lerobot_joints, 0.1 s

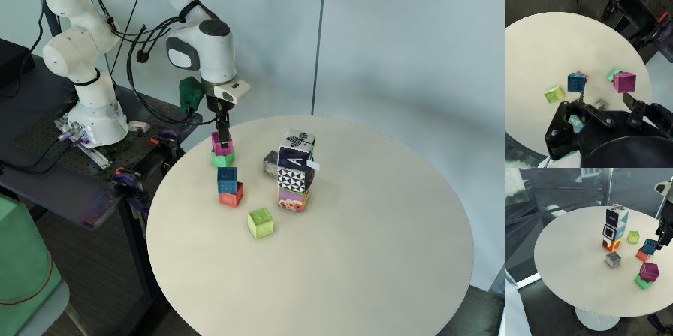R joints -2 -5 2 -143 0 139 -33, 468 9 179, 2 -1 -100, -59 81 -2, 88. Camera 1067 -875 1115, -35 61 -71, 87 49 -1
{"j1.pos": -1.9, "j2.pos": -5.1, "j3.pos": 2.2, "j4.pos": -143.1, "j5.pos": -0.4, "j6.pos": 139.4, "j7.pos": -33.2, "grip.pos": 100}

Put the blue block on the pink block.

{"j1.pos": -5.1, "j2.pos": 3.4, "j3.pos": -0.9, "j4.pos": -134.9, "j5.pos": 0.1, "j6.pos": 138.4, "j7.pos": -35.0, "grip.pos": 100}
